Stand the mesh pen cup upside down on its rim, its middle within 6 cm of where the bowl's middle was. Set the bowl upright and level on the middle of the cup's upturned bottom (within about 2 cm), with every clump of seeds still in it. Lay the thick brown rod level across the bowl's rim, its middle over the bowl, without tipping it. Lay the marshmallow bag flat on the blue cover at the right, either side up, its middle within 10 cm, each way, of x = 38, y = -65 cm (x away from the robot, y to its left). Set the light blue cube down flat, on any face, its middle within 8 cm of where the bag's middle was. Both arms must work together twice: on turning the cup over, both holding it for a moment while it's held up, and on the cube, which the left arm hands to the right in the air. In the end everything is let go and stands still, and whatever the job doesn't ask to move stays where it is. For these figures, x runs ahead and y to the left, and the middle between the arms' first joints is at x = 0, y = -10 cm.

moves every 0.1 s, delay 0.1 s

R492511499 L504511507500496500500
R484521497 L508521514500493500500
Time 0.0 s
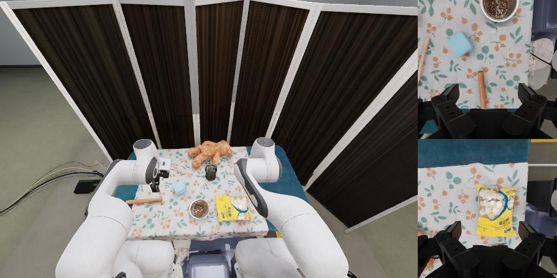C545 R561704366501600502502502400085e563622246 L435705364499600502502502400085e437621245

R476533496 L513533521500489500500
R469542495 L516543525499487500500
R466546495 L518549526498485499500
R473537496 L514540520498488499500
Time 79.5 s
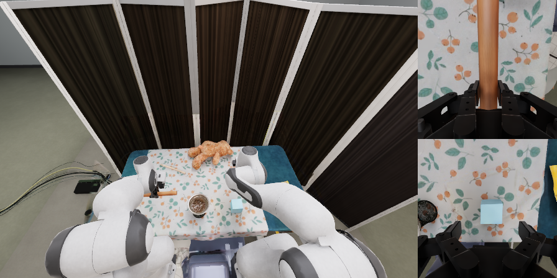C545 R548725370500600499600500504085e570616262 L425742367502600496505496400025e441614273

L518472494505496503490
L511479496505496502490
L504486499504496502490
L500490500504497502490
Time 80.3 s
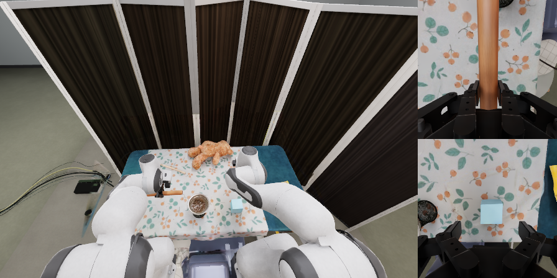C545 R548725370500600499600500504085e570616262 L433735364502600497505497400025e444616261

L497492502504497502490
L497495502503498502490
L498498501
hold
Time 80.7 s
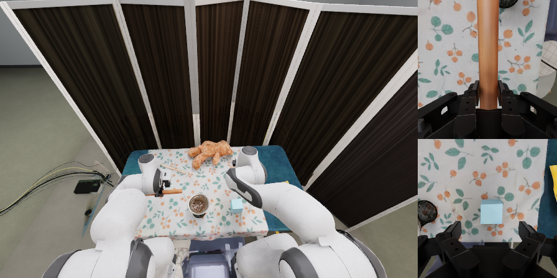C545 R548725370500600499600500504085e570616262 L432733364501600500508499400025e444617259

L498502501
L498502502
L498502502
L499501502
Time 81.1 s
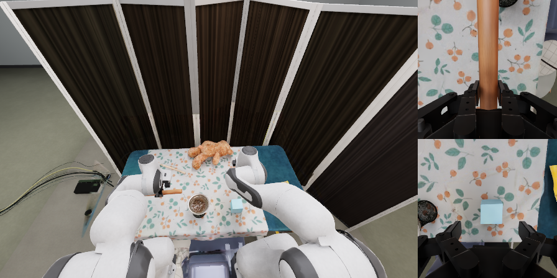C545 R548725370500600499600500504085e570616262 L432733364500600500508500400025e444617258

L500501502
L500501502
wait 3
L514502498
L527502495
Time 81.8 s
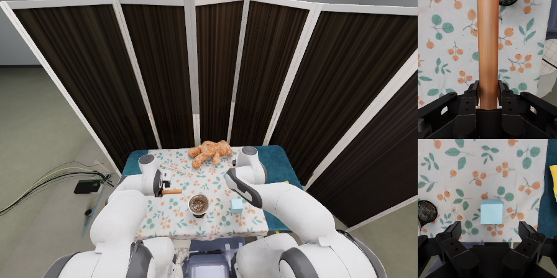C545 R548725370500600499600500504085e570616262 L432733364499600500508500400025e444617258

L540503493
L549503490
L552502488
L539501490
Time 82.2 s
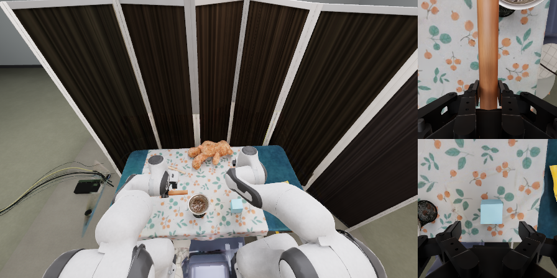C545 R548725370500600499600500504085e570616262 L445735363498600499507499400025e444617258

L538500490
L538499490
L544499488
L537499490
